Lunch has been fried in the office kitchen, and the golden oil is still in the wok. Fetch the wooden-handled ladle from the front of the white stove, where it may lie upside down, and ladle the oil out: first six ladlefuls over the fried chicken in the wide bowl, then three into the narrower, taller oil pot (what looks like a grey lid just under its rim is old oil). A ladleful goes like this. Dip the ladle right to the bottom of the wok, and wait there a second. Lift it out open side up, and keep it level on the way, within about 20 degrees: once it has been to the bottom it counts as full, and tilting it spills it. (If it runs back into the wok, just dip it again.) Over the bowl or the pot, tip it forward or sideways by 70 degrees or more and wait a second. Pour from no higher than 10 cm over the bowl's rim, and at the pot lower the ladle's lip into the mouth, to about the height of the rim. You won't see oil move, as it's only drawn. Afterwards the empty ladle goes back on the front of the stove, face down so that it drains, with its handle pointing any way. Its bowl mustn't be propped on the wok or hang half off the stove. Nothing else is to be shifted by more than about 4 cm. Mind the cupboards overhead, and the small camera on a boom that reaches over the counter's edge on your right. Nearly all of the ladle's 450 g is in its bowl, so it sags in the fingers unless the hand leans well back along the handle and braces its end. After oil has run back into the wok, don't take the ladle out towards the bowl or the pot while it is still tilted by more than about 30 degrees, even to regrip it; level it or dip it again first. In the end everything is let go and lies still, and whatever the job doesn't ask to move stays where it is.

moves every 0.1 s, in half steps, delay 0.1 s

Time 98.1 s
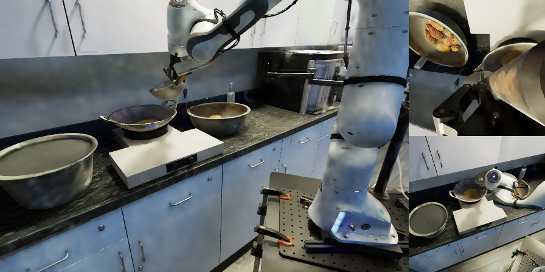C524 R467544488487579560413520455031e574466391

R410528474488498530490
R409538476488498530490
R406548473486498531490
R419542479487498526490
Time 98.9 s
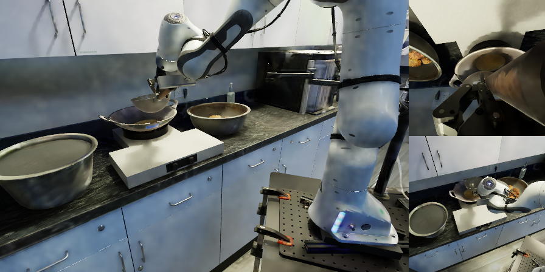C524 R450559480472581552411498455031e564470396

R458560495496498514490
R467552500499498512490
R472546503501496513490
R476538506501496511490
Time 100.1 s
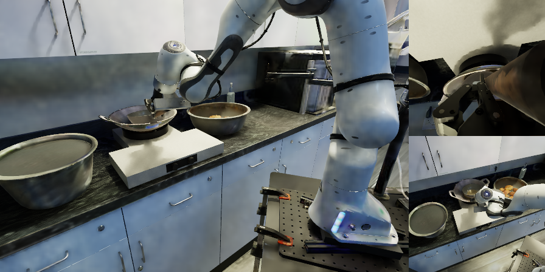C524 R445577479468580550411493455031e556476400

R488512505500498506490
R491508504
R490508506
R491506504
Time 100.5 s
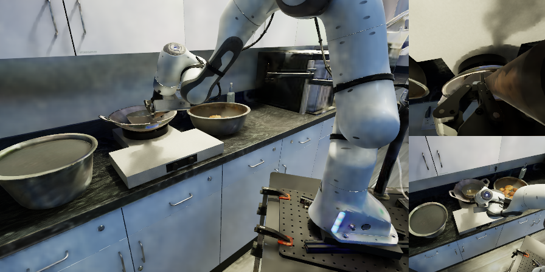C524 R444578479467580550411492455031e555476400

R491506504
R491506504
R493506504
R495504503
R496502501
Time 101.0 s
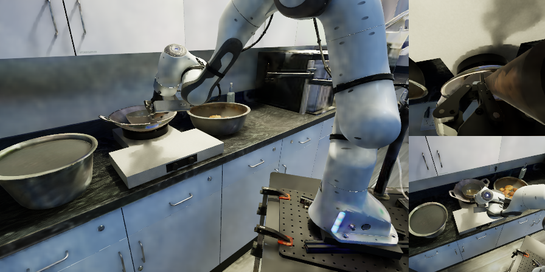C524 R444578479466579550412491454031e555476400

R496502499
hold
hold
hold
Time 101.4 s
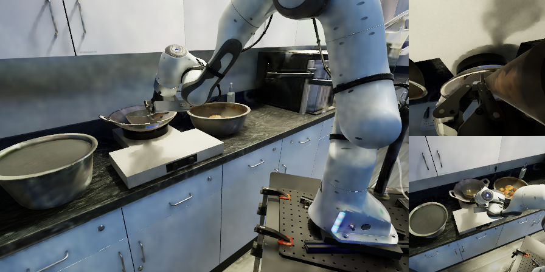C524 R443578479465579550411490454031e554477400

hold
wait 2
R501496498
R501490498
R501484498
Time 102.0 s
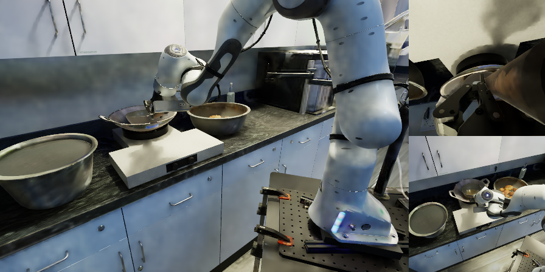C524 R443578479465579550411490455031e554477400

R502480499
R502476499
R502472499
R504470499
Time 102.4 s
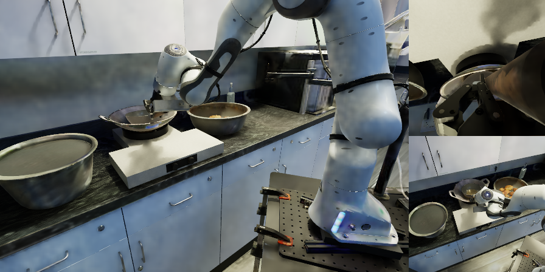C524 R443578479465580550411489455031e554477400

R504466499
R506464502
R508460502
R510446503
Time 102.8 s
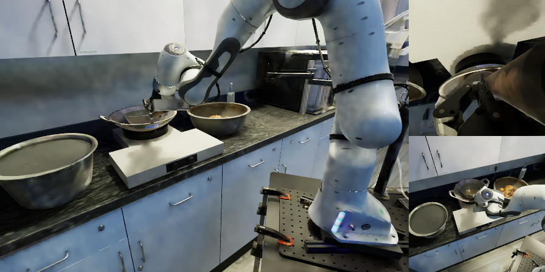C524 R442577479464580549412488455031e554476400

R512432501
R520402503
R526378505
R550356515505504497490
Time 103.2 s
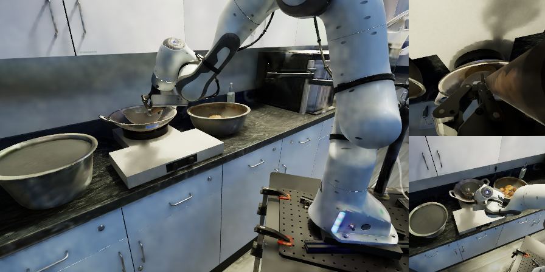C524 R441572479464580549412488455031e556475399

R572344525505506497490
R591366532505510497490
R603394533505510497490
R608422529505510497490
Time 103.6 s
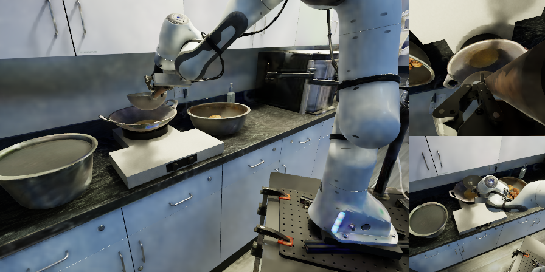C524 R448551485466578552410488459031e565470395

R591452516503506497490
R595468517503508495490
R600474522503508495490
R608474529503510495490
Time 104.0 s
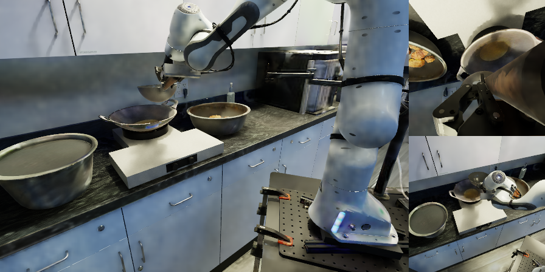C524 R458547489469578554408488464031e572467393

R595474523505508497490
R599478526507508498490
R601482527507508498490
R606486530509510498490
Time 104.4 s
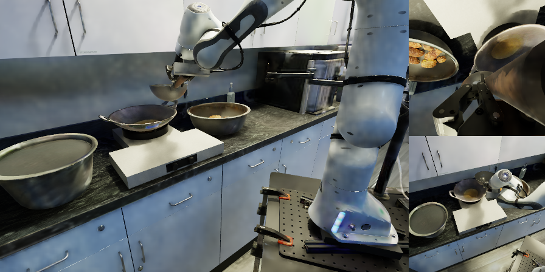C524 R470547495473578556406489469031e576466392

R587486523508508500490
R587490523508508502490
R586496525508508502490
R596502529508510502490
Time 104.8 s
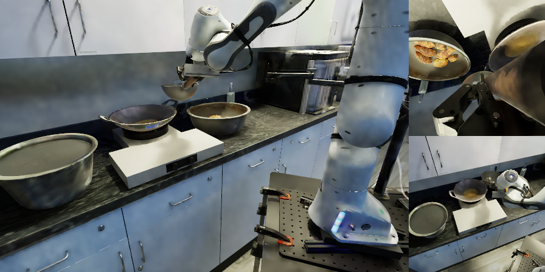C524 R481549500476578558404490474031e580465392

R581498523508508502490
R581502523508508502490
R581506523508508502490
R588510527508508502490
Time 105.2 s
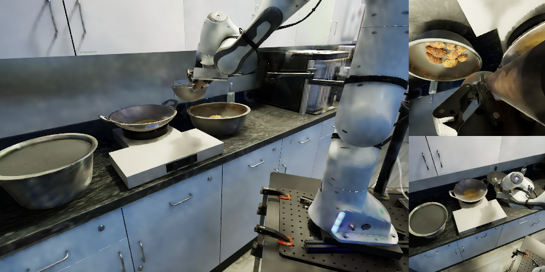C524 R490553505479577560403490479031e581465392

R573504519508506502490
R575508522508506500490
R577512522509506498490
R582518528509506496490
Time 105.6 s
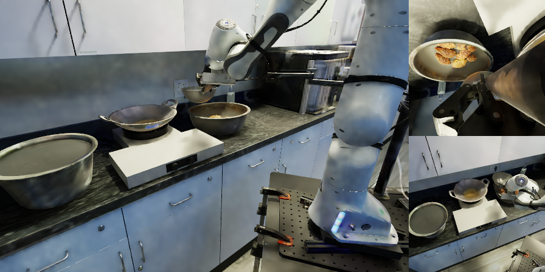C524 R501558510483576562402491483031e583465393

R569512522507504496490
R569516527507502489490
R571518529508500484490
R578522533510500478490
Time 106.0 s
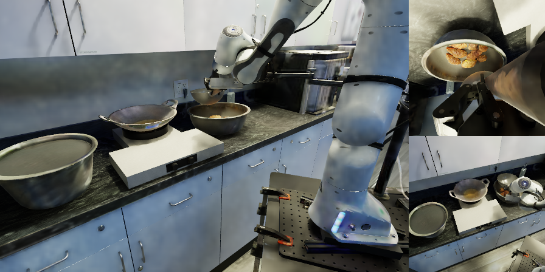C524 R511562514488576564401497486031e583466395

R580520534511498468490
R580514534509496457490
R571500529509492449490
R559486528510488445490
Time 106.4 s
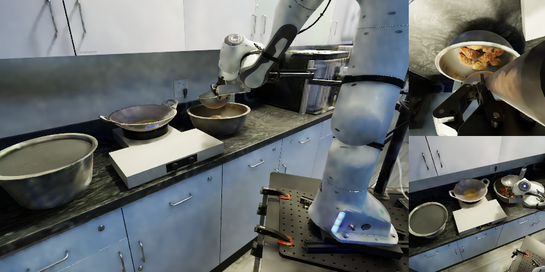C524 R522569518500576565402514484031e582466397

R547472527509486442490
R538466522509484442490
R532464521510482440490
R528462520510482440490
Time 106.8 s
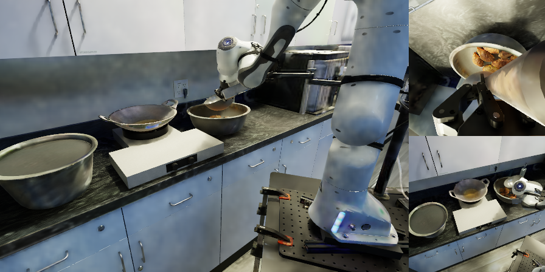C524 R528569520515573566410538477031e581467398

R528460520510482440490
R527458522508482440490
R525454521508482440490
R523452523508482440490
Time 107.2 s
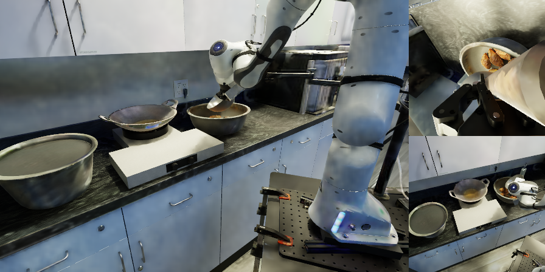C524 R532568521527567569426561470031e578467398

R521450522510482440490
R519448524510482440490
R517446523510482440490
R515444523507482442490
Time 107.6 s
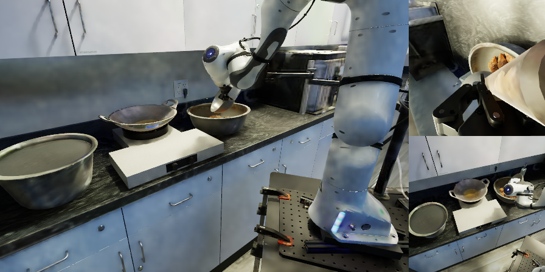C524 R533566522536560571445576464031e576468399

R513446522507484448490
R511446521508486453490
R509448519509488457490
R509448519510488461490
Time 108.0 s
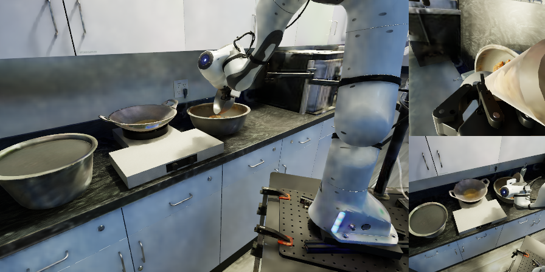C524 R534563524542552574467585460031e573469400

R508452517510492472490
R507454514509496480490
R507456512510498486490
R508456510511500489490
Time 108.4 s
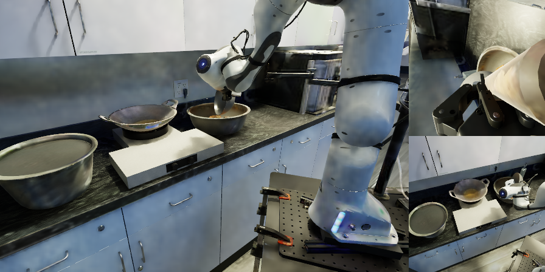C524 R534562525544547576478588458031e572469400

R508458510511500490490
R508458508511500490490
R506464508510500494490
R505474503507500498490
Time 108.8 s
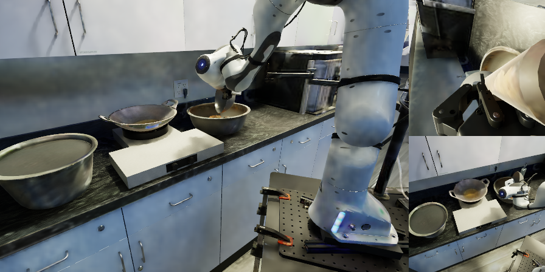C524 R535559526546543578482590461031e572469400

R506486500
R507494498
R505498495
R505502495
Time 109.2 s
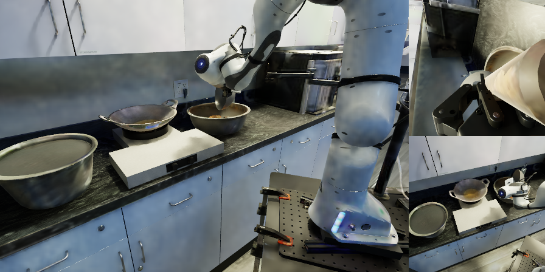C524 R535557527546541579483591462031e572469400

R505504495
R503506495
R503506495
R501504496
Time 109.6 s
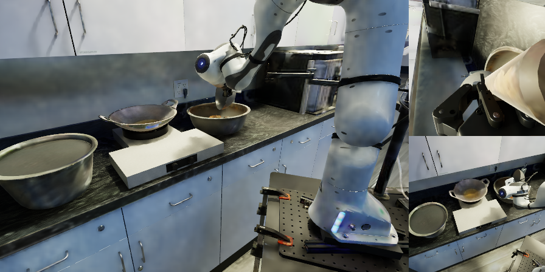C524 R535557527546541578482591463031e573469400

hold
R493494494500502506490
R487488493498502514490
R472476482497506526490
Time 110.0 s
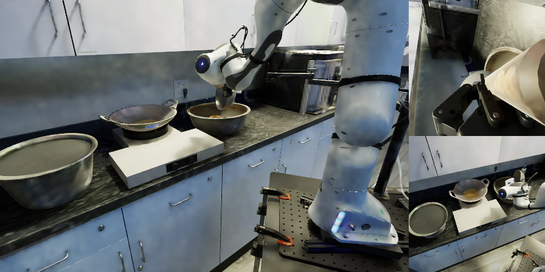C524 R535556526546541579480591464031e574468399

R458468472496508538490
R437464463494508546490
R424460459493506550490
R431468465493506542490
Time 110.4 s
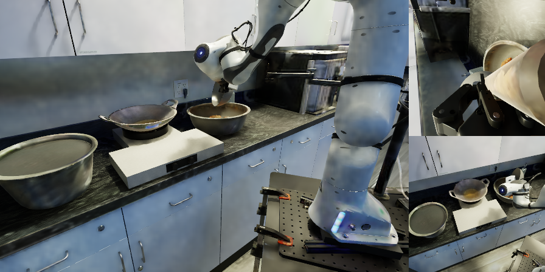C524 R529551521540550577462585464031e577467396

R424470467492504539490
R416474467492502539490
R406476465491502541490
R398476463492500539490
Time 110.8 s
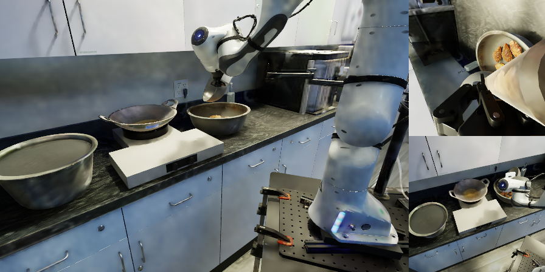C524 R521547516533558575448577463031e580465392

R394476462492500539490
R392476463490498539490
R410482472492498531490
R410484474492498531490
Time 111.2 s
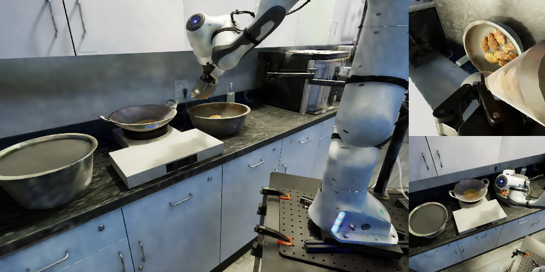C524 R508543508521565573435565461031e581465390

R406486473491500533490
R395488468489498534490
R408488474490498528490
R402490472490498530490
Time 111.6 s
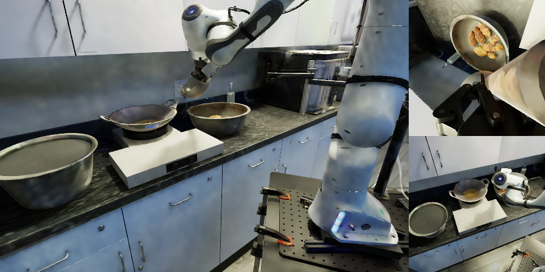C524 R497541503512570570426554459031e581465389

R398494471489498532490
R388496468486498536490
R403498476488498530490
R398504477488498530490
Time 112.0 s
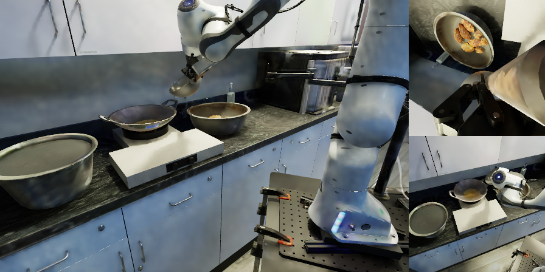C524 R487540496502574567420542457031e580465388

R392508478487498532490
R381514475487498534490
R395512483488498528490
R393518482488500530490
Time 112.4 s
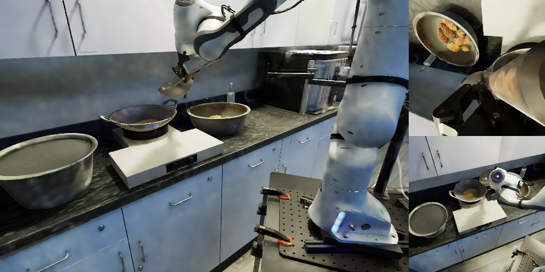C524 R476541491493577563415529455031e578465389

R389522481486500531490
R382526477485500533490
R395522483488498528490
R397532483488498528490
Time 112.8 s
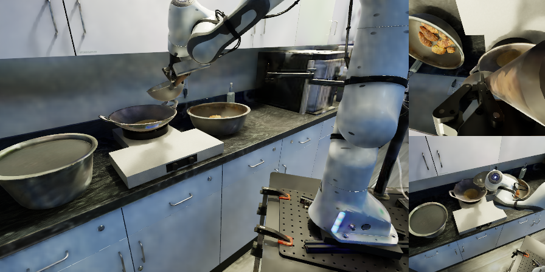C524 R466545486483579559412515455031e575466390

R399542484487498527490
R395552483486500529490
R410544489487500526490
R417556493490500522490
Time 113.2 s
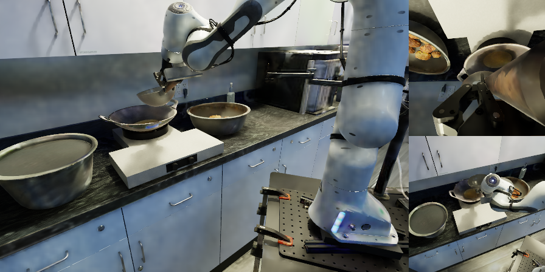C524 R456552481475580555411503454031e570468392

R424566497491500520490
R424576497491500520490
R435566502493498517490
R445566506496498514490
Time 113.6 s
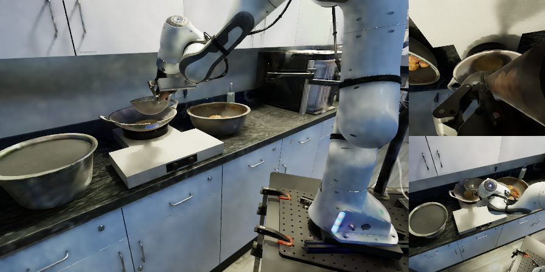C524 R450560479470580551411496455031e565470395

R456560511499498510490
R462552513499498510490
R465546514502498509490
R467538514502498509490
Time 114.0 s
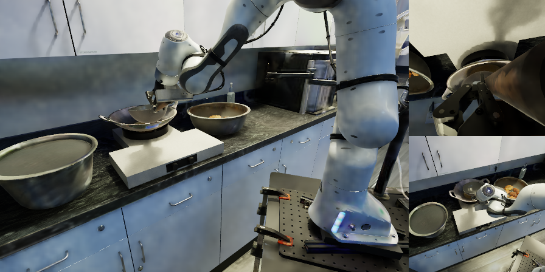C524 R447570477468581550411493455031e561472397

R471524515502498509490
R471520515502498507490
R473516516502498507490
R475516516502498507490
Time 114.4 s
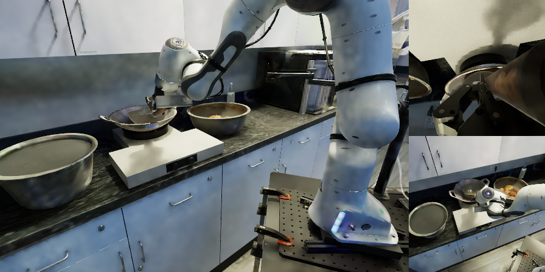C524 R446575477468581550411492455031e558474399

R474516514502498507490
R476518514502498507490
R476520514502498507490
R476516514
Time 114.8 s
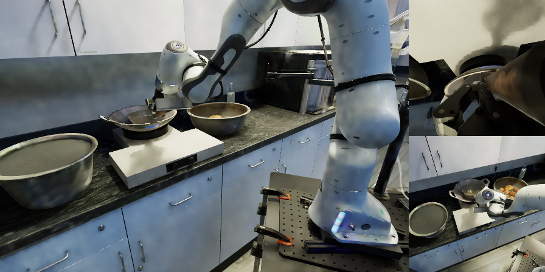C524 R446577477467580550411491455031e557475399

R477514515
R478512513
R480510513
R480510513
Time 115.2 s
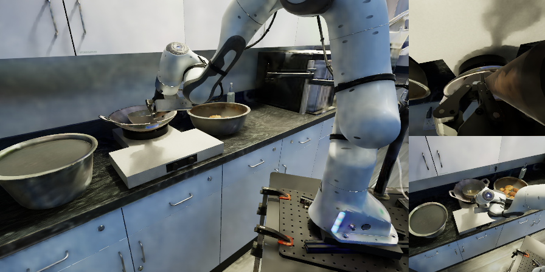C524 R446577478466580550411491455031e556475399

R480510513
R483506510
R488504507
R495500505
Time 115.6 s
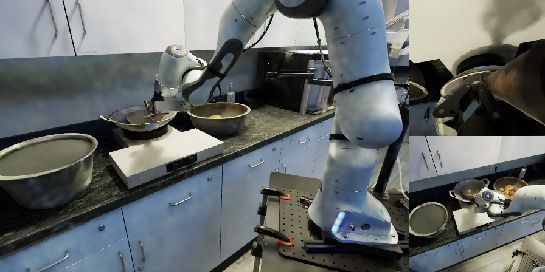C524 R443579479465579550412490454031e554476400

hold
hold
R503498497
R503498497
R503498497
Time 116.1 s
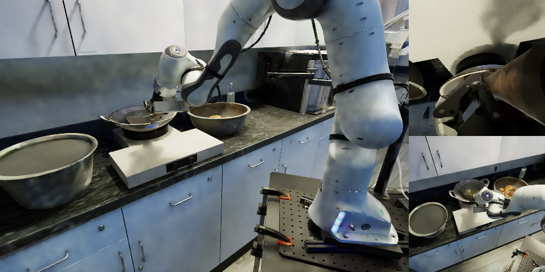C524 R443579479465579550412489455031e554477400

R503498497
R503498497
R505498497
R505498497
R505500497
R505500497
R505500497
R505500497
R505500497
R505500497
R505500497
R505494497
